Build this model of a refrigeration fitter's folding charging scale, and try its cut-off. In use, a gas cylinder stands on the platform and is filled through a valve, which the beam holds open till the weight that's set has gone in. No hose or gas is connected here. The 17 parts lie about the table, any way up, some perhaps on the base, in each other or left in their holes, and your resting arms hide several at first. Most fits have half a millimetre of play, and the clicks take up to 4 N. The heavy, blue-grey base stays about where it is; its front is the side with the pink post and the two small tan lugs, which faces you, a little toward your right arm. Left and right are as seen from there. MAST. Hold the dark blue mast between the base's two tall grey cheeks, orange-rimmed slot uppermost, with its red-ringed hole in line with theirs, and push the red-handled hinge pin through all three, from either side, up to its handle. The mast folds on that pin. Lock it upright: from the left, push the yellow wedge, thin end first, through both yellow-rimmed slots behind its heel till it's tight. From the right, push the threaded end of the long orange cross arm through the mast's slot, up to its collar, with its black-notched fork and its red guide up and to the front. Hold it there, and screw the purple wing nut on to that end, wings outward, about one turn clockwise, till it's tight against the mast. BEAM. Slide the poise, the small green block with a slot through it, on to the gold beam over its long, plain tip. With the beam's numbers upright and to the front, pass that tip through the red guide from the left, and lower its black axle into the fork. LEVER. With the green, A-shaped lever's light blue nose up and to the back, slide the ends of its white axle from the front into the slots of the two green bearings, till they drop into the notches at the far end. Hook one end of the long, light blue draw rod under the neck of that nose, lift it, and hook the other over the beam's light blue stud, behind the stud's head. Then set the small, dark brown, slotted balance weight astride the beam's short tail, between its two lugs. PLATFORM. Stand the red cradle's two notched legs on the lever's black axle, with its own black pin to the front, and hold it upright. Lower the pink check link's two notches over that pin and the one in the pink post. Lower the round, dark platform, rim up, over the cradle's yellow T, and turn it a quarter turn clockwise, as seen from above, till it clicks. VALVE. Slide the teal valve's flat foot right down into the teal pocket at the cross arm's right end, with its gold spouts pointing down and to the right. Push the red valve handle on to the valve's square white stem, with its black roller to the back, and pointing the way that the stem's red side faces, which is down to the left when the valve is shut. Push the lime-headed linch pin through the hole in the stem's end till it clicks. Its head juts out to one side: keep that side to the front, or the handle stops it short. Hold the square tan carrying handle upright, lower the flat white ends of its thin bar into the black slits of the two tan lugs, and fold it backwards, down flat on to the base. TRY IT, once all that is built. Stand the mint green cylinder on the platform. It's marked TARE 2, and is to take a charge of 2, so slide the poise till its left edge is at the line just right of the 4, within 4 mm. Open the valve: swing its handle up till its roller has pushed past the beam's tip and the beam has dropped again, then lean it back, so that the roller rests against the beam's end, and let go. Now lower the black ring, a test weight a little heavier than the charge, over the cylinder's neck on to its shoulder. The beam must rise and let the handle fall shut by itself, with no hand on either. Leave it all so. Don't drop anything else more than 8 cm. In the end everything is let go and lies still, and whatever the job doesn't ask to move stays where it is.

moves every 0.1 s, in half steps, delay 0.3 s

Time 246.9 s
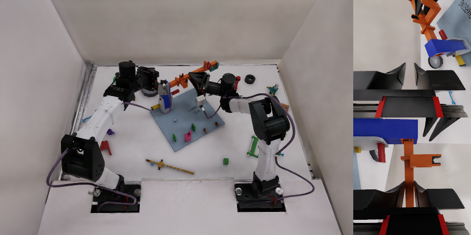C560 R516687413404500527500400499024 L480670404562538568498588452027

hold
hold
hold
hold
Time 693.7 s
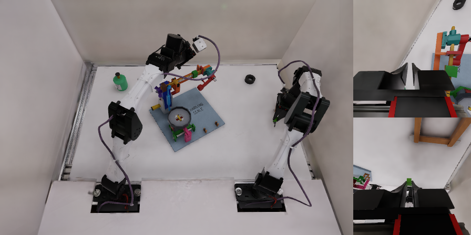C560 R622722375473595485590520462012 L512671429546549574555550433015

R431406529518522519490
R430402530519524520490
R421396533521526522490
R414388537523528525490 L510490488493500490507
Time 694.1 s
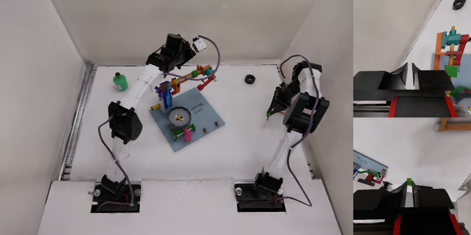C560 R612713379462592494582531452012 L512671429546549574555550433015

R410384541526530525490 L521482475488502478507
R412390541526530525490 L529474464482502470505
R415392541525530526490 L532462456480502464500
R417398540523528528490 L533450450478502463500
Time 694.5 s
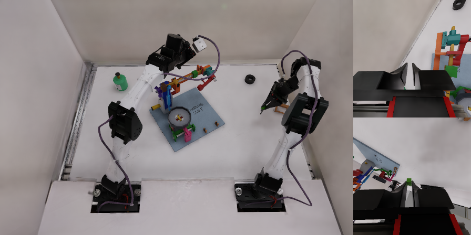C560 R604706383455589502575539446012 L512671429546549574556549433019

R417398543523528528490 L536434444480502461500
R437418532521522522490 L530434453487502468500
R437412532522522523490 L531432449488502467500
R435408533523522525490 L534434446487502466500
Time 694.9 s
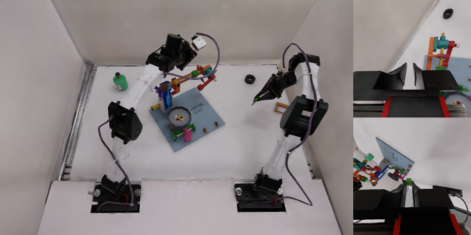C560 R592694388447583515562551440012 L516671425553550569562532429021

R427398539525524526490 L539432442484504463500
R437408532523518522490 L531446451485504470500
R433404531526518525490 L534454454485504470500
R431404532528520526490 L537456454485504467500
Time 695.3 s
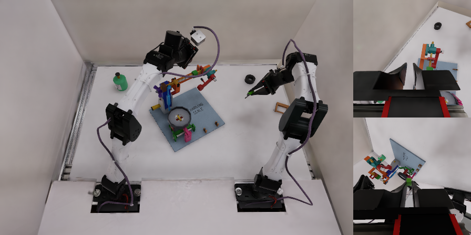C560 R585689391443579523553557437012 L519665421558546567566521428021

R424400533527522529490 L542452452484504463500
R414390534530522532490 L547446445484504457500
R411384534532522533490 L551442446486504453500
R428398529529520528490 L544450453487504460500
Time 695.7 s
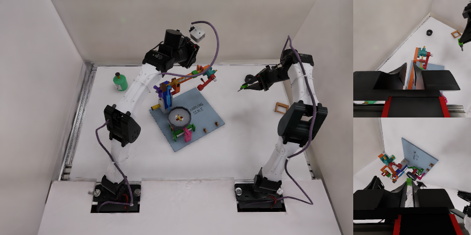C560 R576682395439572533542564435012 L523661416563544564568507427021

R439416519525516521490 L547452453487504457500
R447432511521512516490 L550456451484504454500
R460442504518508513490 L553466439480506450500
R473444503518504510490 L556462437480506444500
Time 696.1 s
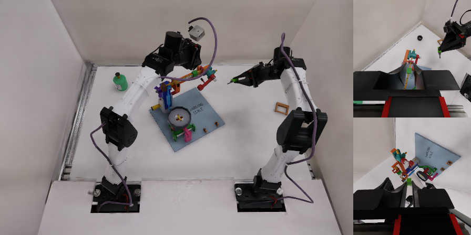C560 R564674398436563544527572436012 L528657410571536560568487428021

R487444507518502508490 L553464434482508443500
R491448505518500505490 L550464434482508440500
R491450503517500503490 L543474432482508446500
R493450501517500503490 L537478435483508450500
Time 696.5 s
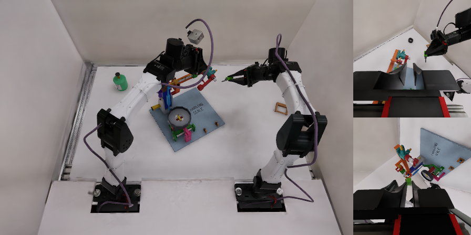C560 R560673398434560546522573436012 L533658403577531556564468430021

R493450501517500503490 L530474447488508459500
R493452501517498503490 L528478465494506470500
R493460498516498502490 L523482481498504480500
R494472500510498502490 L522494485498504489500
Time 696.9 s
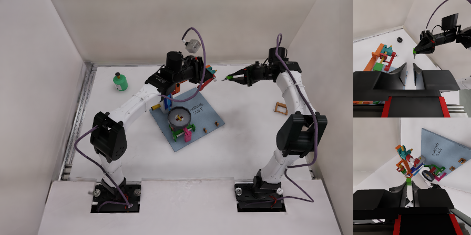C560 R559672398435559547521574436012 L539662393583520552554445436021

R496486501 L519506488497504494500
R497496503 L517514489
L516520491496504498500
R499506501 L517526492
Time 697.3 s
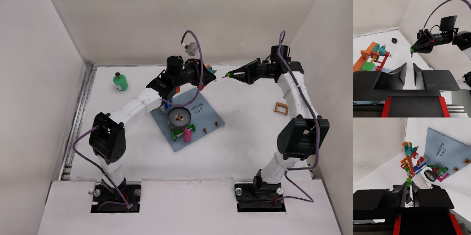C560 R559667398434555551520579442012 L541660391585516551549440437021

R501506501 L516526493
R501506501 L514522495
R501506501 L511518495
R501506501 L511516495
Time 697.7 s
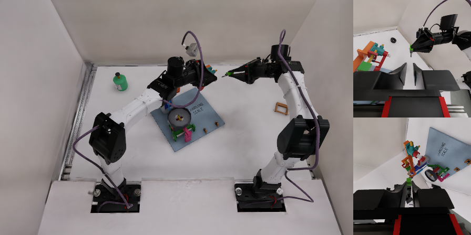C560 R558666398434555551520579442012 L541661390585515551548440437021

R501506501 L511516495
R501506501 L511516495
R501506501 L511516495
R501506501 L510516496
R501506501 L509516497
R501504501 L507514499
R501506501 L504512502
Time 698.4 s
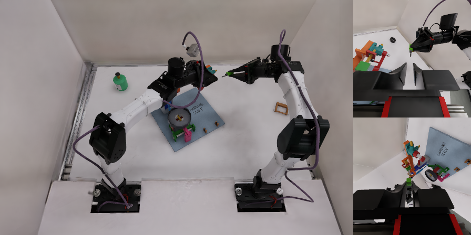C560 R558666398434555551520579442012 L542661390585515550548439437021

R500506500 L504510502
R501506501 L501506501
R500506500
R500504500
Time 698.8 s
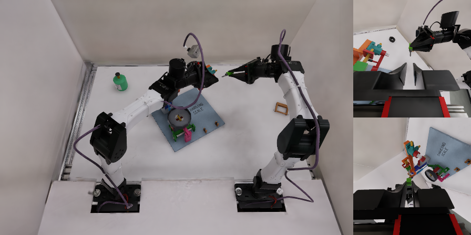C560 R558666398434554551520579442012 L543662390585516550548439437021

hold
hold
hold
L511498509
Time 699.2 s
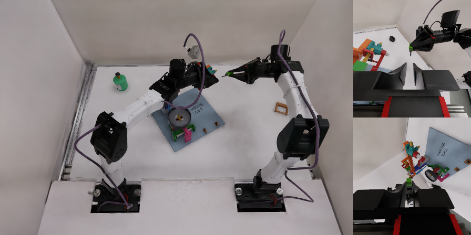C560 R558667399434555551520579442012 L543663390585516549548439437021

L522496518
L523496519
L528486518503498497500
L524478513
L518472510506498497500
L517472515506496497500
L514478517504496499500
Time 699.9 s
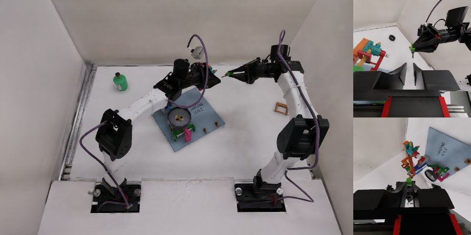C560 R558667398434555551520578441012 L547667392586517548548438437021

L512480516504496499500
L514484515
L512488513
L512484513
